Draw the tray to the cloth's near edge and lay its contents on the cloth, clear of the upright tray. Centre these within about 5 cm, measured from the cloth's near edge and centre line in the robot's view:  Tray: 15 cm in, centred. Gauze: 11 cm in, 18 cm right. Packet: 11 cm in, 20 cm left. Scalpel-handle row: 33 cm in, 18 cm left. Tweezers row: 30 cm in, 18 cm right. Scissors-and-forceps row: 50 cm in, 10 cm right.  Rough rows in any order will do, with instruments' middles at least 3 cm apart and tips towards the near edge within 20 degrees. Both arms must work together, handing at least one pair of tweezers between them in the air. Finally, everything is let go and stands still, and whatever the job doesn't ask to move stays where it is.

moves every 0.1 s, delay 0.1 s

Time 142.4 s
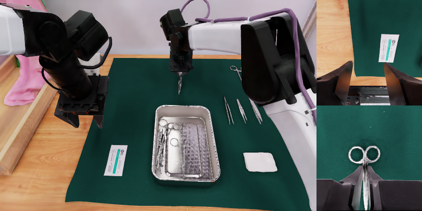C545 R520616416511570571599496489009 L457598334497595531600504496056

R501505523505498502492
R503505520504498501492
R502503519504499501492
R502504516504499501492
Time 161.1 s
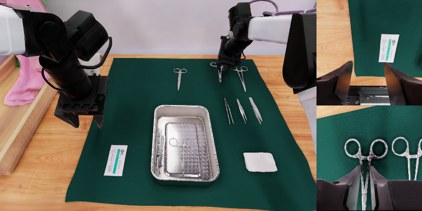C545 R561619426497576565598517485017 L457598334497595531600504496056

R496508505501494503490
R496507505502495503490
R496505505502495502490
R496503505502495502490
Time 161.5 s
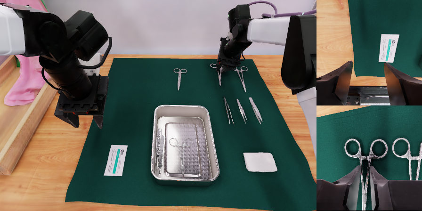C545 R560621426496576564598517486017 L457598334497595531600504496056

R496504504501495502490
R496504503501495502490
R496504503501495503490
R496503503501496502490
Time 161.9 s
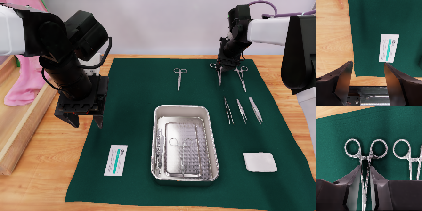C545 R560621427495576565598517487017 L457598334497595531600504496056

R497502502501497502490
R498502501
R499502500
R499502499
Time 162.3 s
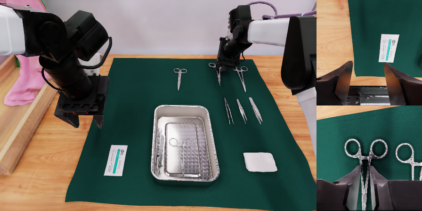C545 R559621428492575566598519490017 L457598334497595531600504496056

R500502499
R500502498
R500502498
R500502498
R500502498
R500502498
R500502499
R500502499499500500516
R500502499499500500516
R500502499499500500515
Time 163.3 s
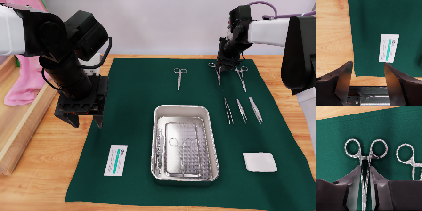C545 R559621428491574566598520491023 L457598334497595531600504496056

R502503498
R502503498
R502503498
R502503498
R502503498
R502503498
R502499498
R502495498
R500480496
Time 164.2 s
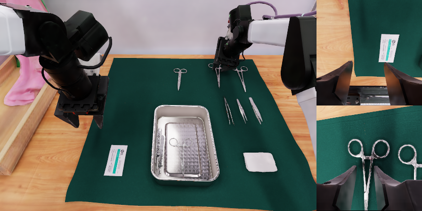C545 R559621428490574566598520492031 L457598334497595531600504496056

R499465493501501499500
R491452481502500498500
R483439469503499498500
R478434460504499498490
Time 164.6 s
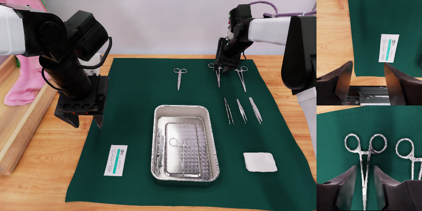C545 R559621426492577563598519490031 L457598334497595531600504496056

R478435475507498499490
R476440479509498499492
R478453476507499499500
R479468463504500499500
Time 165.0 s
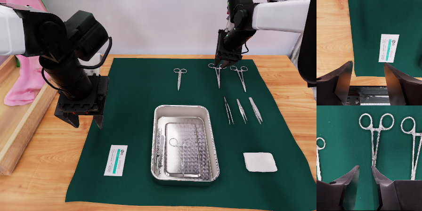C545 R555609416493578563598516492022 L457598334497595531600504496056

R476468461505500499500
R473465463508500499500
R472463467511500500500
R473466469512500500500
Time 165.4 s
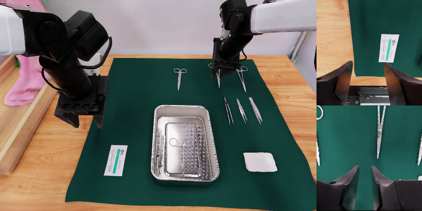C545 R548609400495582557599510493022 L457598334497595531600504496056

R474469469511500500500
R475471469511501500500
R475473468511501500500
R475474467510501500500
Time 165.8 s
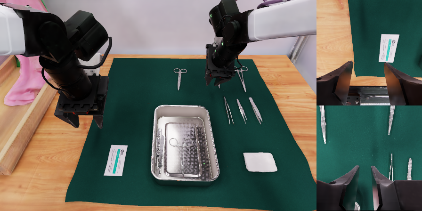C545 R541607387496582558600507496022 L457598334497595531600504496056

R475474467510501501500
R476475467510501501500
R477478465509502501500
R477479464509502501500
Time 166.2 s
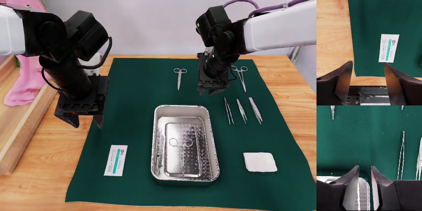C545 R534606374498581559600504499022 L457598334497595531600504496056

R477480464509502501500
R479482463508502501500
R480483462507502501500
R481485461506503500500
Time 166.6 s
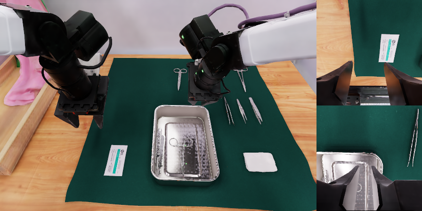C545 R526605362498579561600501502022 L457598334497595531600504496056

R483487458505503500500
R484489456504503499500
R486490455504503499500
R488490459504504499500
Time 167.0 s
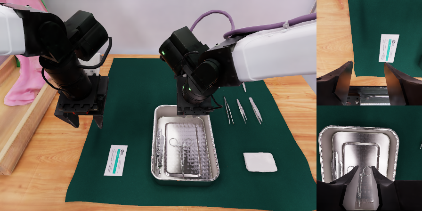C545 R518604350498579562600499504022 L457598334497595531600504496056

R491495462504504500500
R494499466504505500500
R500499476504505500500
R503503486504505501500
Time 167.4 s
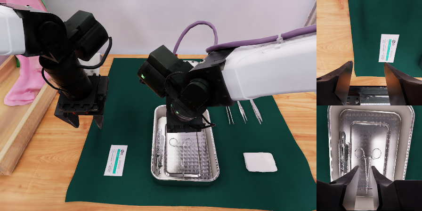C545 R513605340499579562600497505022 L457598334497595531600504496056

R505507495504504501500
R506511498504503501500
R502506500505503502500
R500506502505502503500
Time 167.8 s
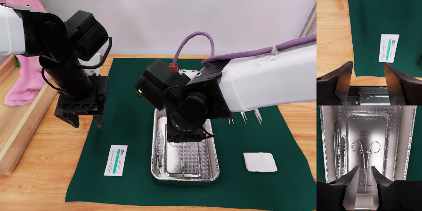C545 R514608336502579561600495503022 L457598334497595531600504496056

R499506503505502503500
R500508502504502503500
R500508502504502502500
R499507502504502502500
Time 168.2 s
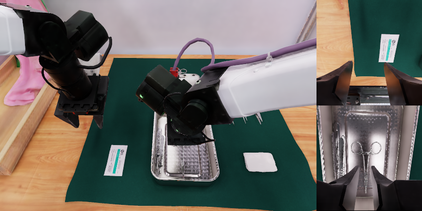C545 R514611336502578562600495503022 L457598334497595531600504496056

R499507502504502503500
R500505502504502503500
R500502501504502502500
R499500501504501502500
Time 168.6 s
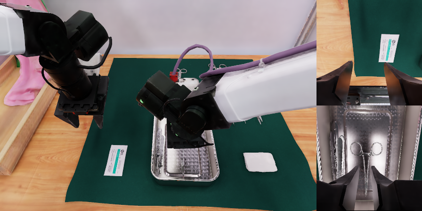C545 R514614336502578562600495503022 L457598334497595531600504496056

R499498501504501502500
R500498502504502502500
R501498501504502502500
R501498501504502502500
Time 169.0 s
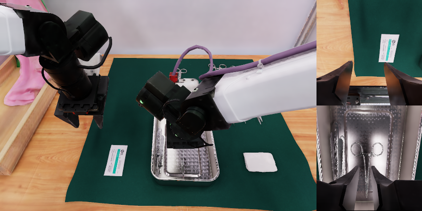C545 R513614336502578562600496503022 L457598334497595531600504496056

R501497500503501502500
R499496501503501502500
R497494501502500502500
R497493501
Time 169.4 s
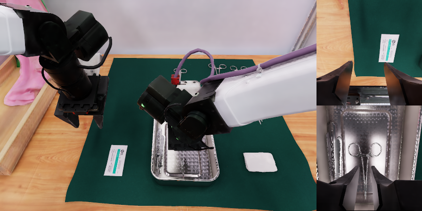C545 R514615336503577563600495501022 L457598334497595531600504496056

R499494501
R500495501
R500497500
hold
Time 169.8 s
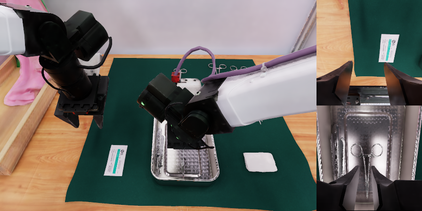C545 R514613336501576565600497501022 L457598334497595531600504496056

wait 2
R501506499
R501511499
R502515499
R502518499
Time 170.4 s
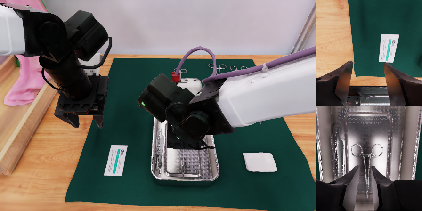C545 R514613336501576565600498501022 L457598334497595531600504496056

R501516499
R500516500
R500517500
R501517500
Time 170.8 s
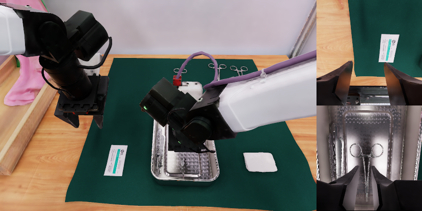C545 R514616336500575566600499501022 L457598334497595531600504496056

R502517499
R502516499
R501517499
R502518499
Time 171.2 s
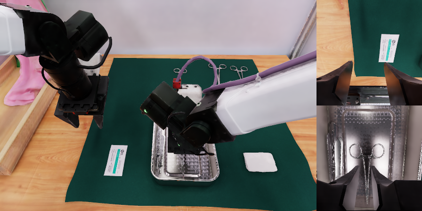C545 R514618336500575566600499501022 L457598334497595531600504496056

R502516499
R502513499
R501510499
R502510499
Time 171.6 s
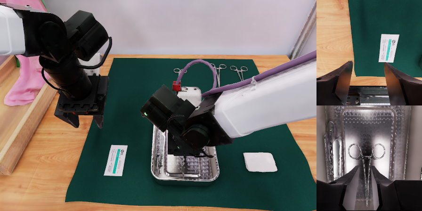C545 R514619336500575566600499501022 L457598334497595531600504496056

R502510499
R502509499
R502506498
R501503499
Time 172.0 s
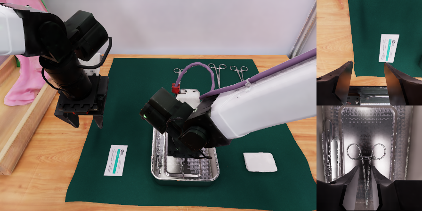C545 R514621336501576565600498501022 L457598334497595531600504496056

R501502499
R501502499
R501502499
R500502498
R500502499
R501502499
R501502499
R501502499
R500502498
R501502499500500500479
R501502499500500500479
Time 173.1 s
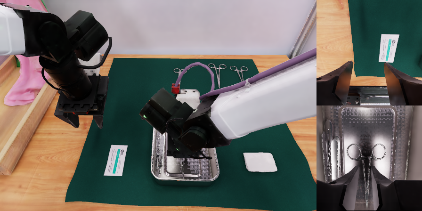C545 R514621336501576565600498501018 L457598334497595531600504496056

R501502499499500500487
R500502498499500500488
R500502498499500500488
R500502498
R501499498
R501496498
R500491498
R501485498
R501471498
R501457498
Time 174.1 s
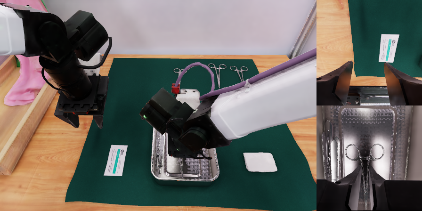C545 R514621336501576565600497501014 L457598334497595531600504496056

R499441500
R494428504502500503490
R493439505503500504490
R497457503502500503490
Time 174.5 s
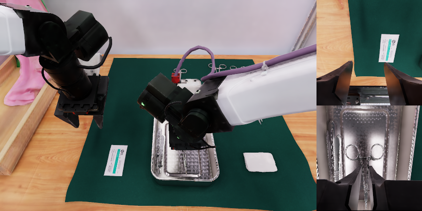C545 R514611336503577564600495501014 L457598334497595531600504496056

R501475500
R501481500
R497479502503500503490
R495478504503500504490
